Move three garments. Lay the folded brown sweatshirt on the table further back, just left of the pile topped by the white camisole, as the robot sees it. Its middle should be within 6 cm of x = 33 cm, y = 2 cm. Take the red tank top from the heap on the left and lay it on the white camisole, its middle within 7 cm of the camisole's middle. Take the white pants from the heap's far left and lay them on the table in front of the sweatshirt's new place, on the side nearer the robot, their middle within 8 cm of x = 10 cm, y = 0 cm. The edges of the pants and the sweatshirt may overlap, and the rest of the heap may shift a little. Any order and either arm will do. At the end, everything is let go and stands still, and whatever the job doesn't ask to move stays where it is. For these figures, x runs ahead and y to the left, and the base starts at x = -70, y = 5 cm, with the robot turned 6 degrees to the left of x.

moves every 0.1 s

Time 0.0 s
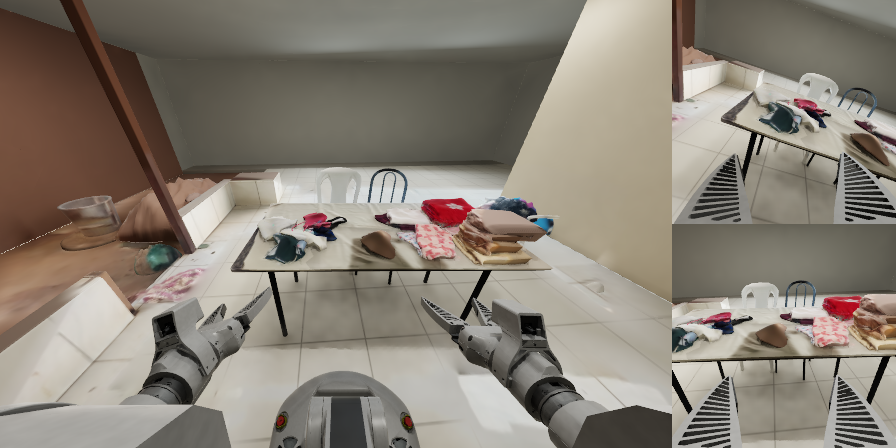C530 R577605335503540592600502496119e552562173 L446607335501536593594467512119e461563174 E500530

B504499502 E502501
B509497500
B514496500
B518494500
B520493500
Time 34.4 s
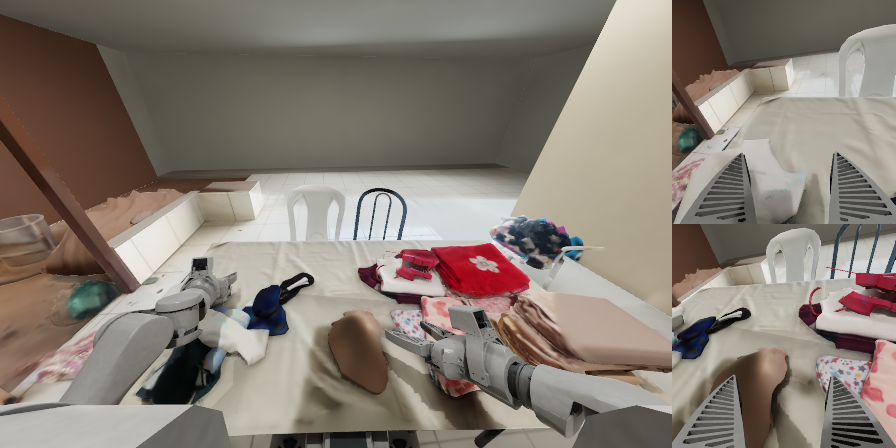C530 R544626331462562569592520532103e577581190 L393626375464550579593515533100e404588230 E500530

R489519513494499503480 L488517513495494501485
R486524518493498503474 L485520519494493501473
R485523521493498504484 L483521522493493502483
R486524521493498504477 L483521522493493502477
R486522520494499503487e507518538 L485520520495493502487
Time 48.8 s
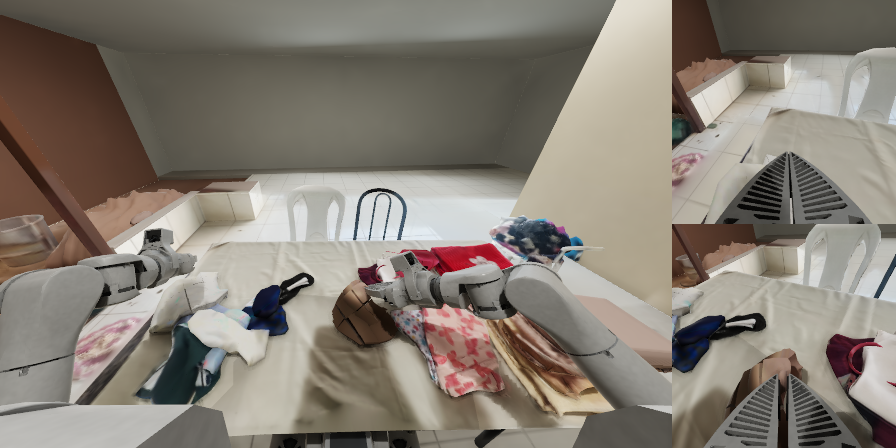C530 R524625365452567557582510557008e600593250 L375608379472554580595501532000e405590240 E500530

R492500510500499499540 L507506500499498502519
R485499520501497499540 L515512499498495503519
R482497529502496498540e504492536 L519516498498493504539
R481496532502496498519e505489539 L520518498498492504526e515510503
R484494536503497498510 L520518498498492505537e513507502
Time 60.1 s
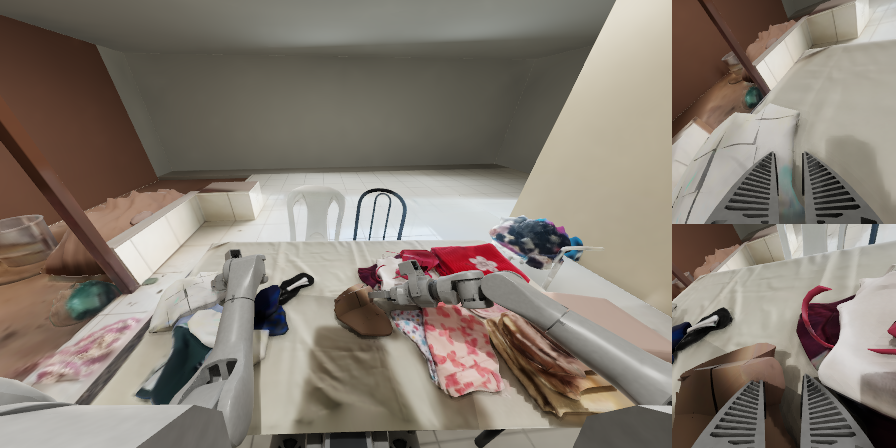C530 R533648379446568550584535543046e608586258 L380648388431560540569538561032e441598276 E500530

R499505501500500500494 L500502499499500500485
R500505501 L501502499499500500490
R502506501 L501502498499500500483
R502506500 L500501498499500500483
R502506499 L501502498499500499492
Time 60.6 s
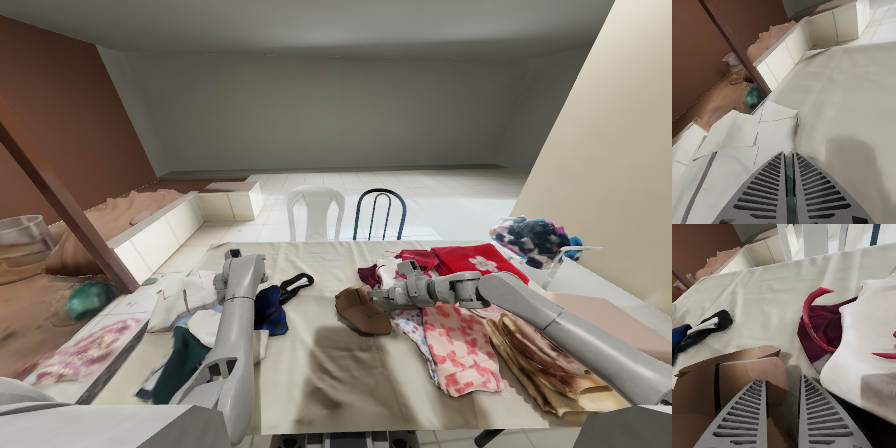C530 R532649380446567550583535543040e607587259 L379648389431560540569538562008e441597276 E500530

R502505499 L502503498499500499492
R502505498 L502503498499500500492
R502505498 L502503499
R502505498 L502503499
R503505497 L502502499
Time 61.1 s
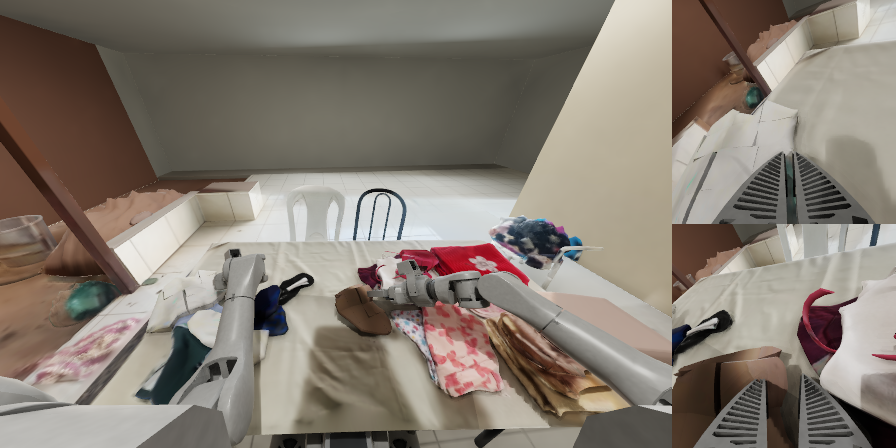C530 R532649381446567550583535543040e607587259 L379648388431560540569538562008e441597276 E500530

R503505497 L502502498
R502505497 L501502498
R502505497 L501502499
R503505497 L502503499
R503505497 L501502499
R502505497 L501502499
R502505497 L501502499
R502505497 L501502499
R503503497499500499485 L501502499
R503502497499500499485 L501502499
R504501497499500499480 L501502499
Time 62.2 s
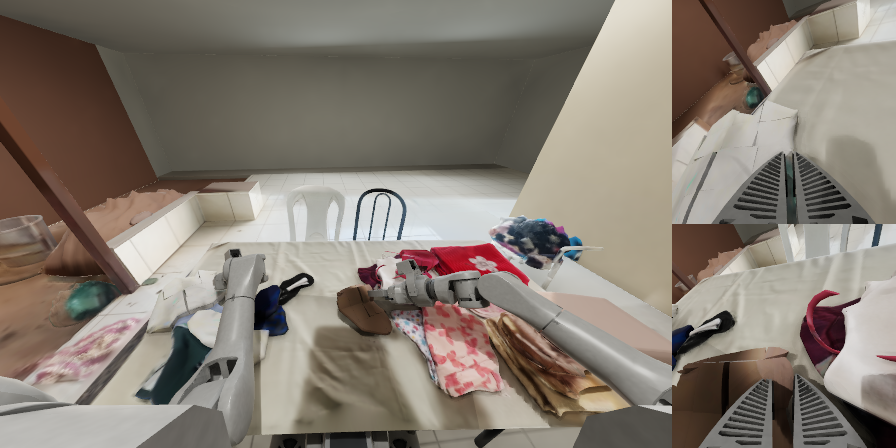C530 R531648381445567550583535544021e607587259 L380648388431560540569538562008e441597276 E500530

R505502497499500498488 L501502499
R504502496499500499482 L501502499
R502502496499500499489 L501502499
R501502496499500500492 L501502499
R500502496499500500492 L501502499
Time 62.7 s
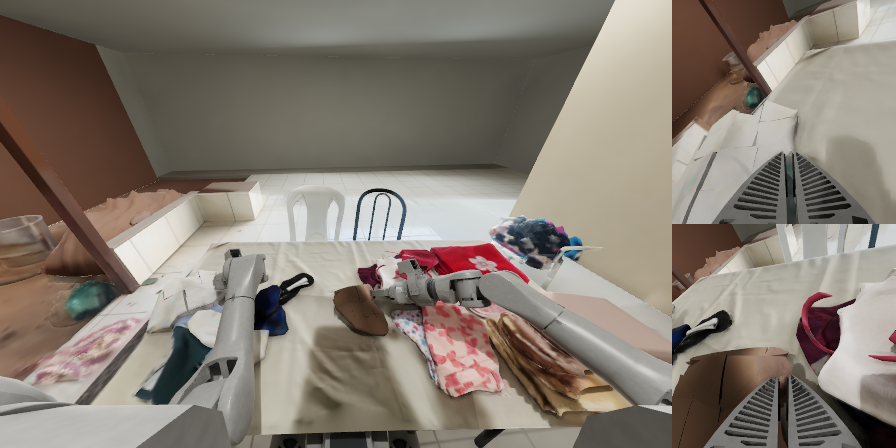C530 R532648381446568550583534543009e608586259 L380648388431560540569538562008e441597276 E500530

R500502497499500500492 L501502499
R500502497 L501502499
R501502498 L501502499
R501502498 L501502499
R501502499 L501502499
L501502499
L501502499
L501502499
L501502499
L501502499
L501502499
R499492502502499498492 L500496498502501497493
R497483505504498496492 L499490497505502495493
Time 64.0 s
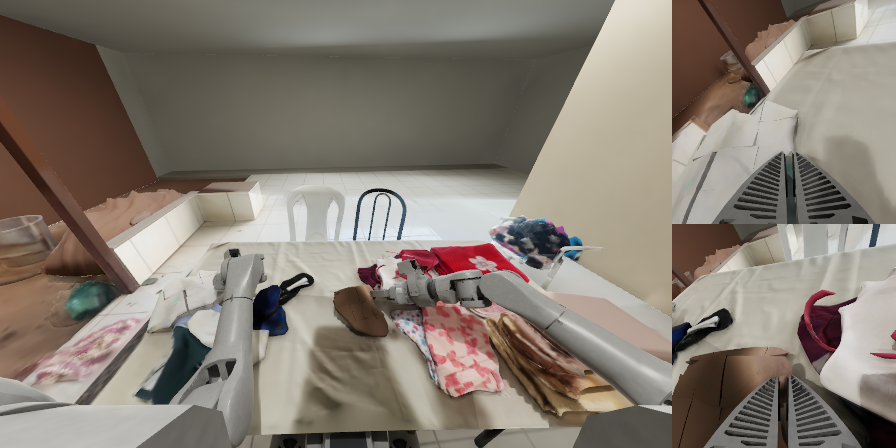C530 R532647379447568550584533544009e608586259 L380647388433561542570535561008e440598275 E500530

R496476509506498495492 L497484497507502494493
R496472513507498495492 L496480497508501493493
R496472513507499495492 L495478497509501493493
R496472513507499496492 L495477497509501494493
R496481509504499498492 L496484497506501496493
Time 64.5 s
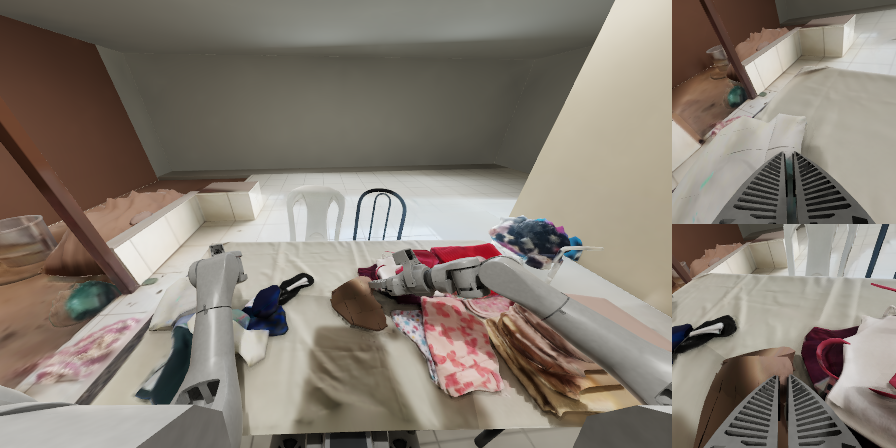C530 R531638383452569554585521549009e608585262 L379639387441563552575518563008e438600268 E500530

R498489506 L497489499504501498493
R499493505 L498492500503501498493
R498494504 L498492500503500498493
R498495504 L498492500
R498495504 L499494500
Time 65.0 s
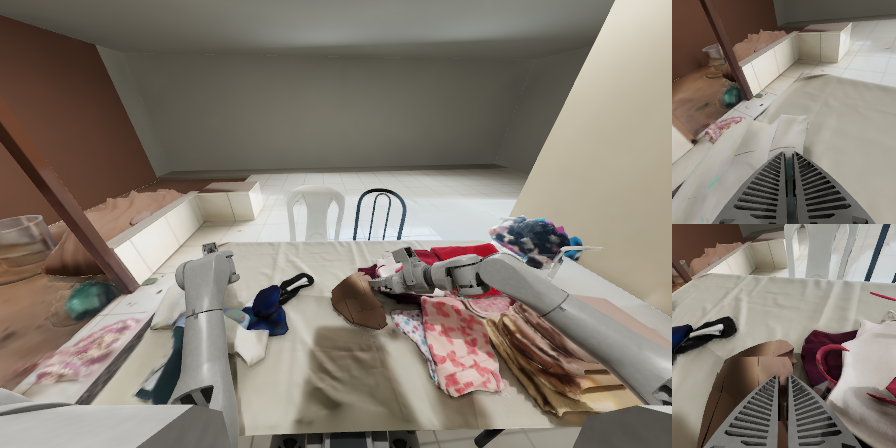C530 R531637383452569554585520549009e608585263 L378636386444562554576514563008e438601266 E500530

R498496504 L499496501e494500498
R499496503 L499497501e494500498
R499498502 L496497500
L498498501
L499497501
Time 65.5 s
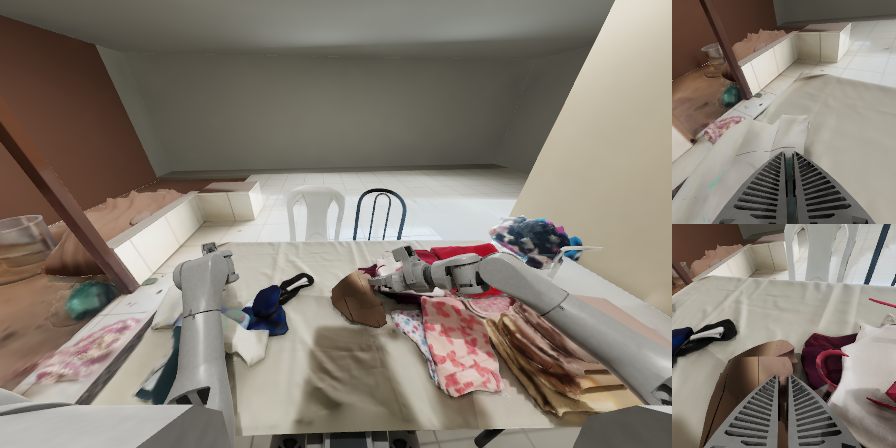C530 R530635384452568555585520549009e608585263 L378635386444562555576513563008e436601266 E500530

L499497501
L499498501
L499498501
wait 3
R496487505503497499492 L499492499504502496493
R492474510506493497492 L497483498508505493493
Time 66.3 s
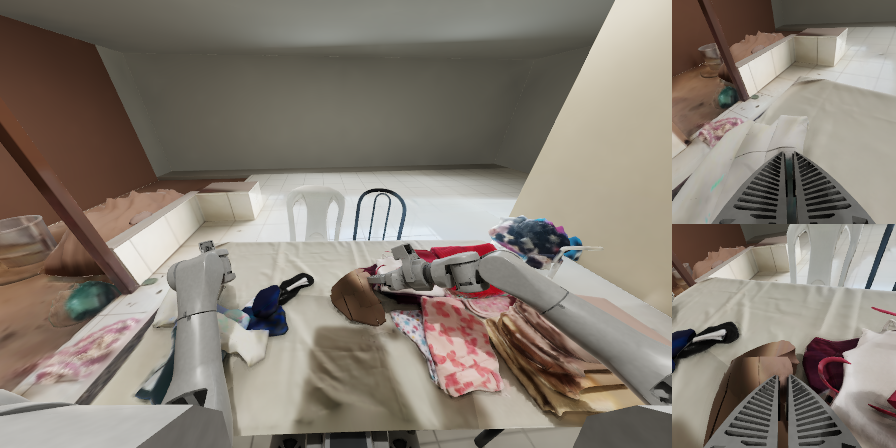C530 R529632385450567556583519552009e608584265 L378632387447562559578508562008e435601264 E500530

R481470517507491495492 L495475494510507491493
R473473521507490494492 L496471493512508490493
R468478523506491496492 L497467493512509490493
R470485522505494496492 L500467493511511490493
R469492519503495497492 L503465495510512492493e473494478
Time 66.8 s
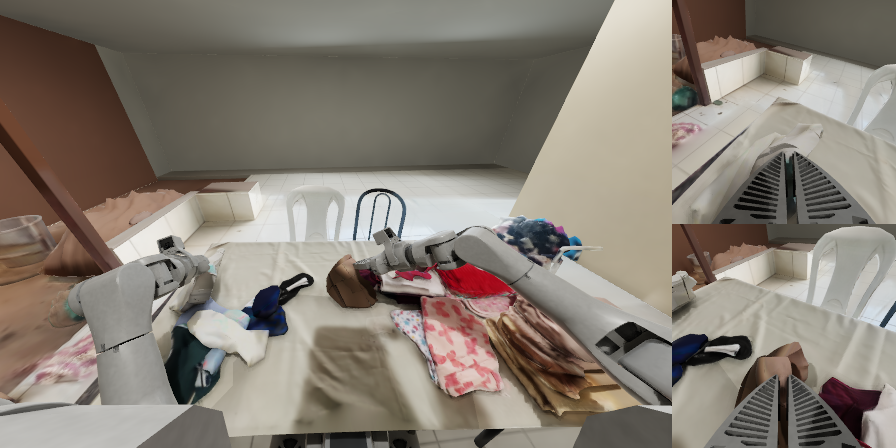C530 R515623394448566554576507565009e603582279 L377616385470555578586480547008e427600254 E500530

R467495518503495497492 L505465496509512493493e468491477
R471498518502496497492 L507467497507513495493
R473500517501496498492 L510468498506514497493
R481500514501497499492 L508477498504511498493
R485503517501497499492 L510478498502512500493e467480485
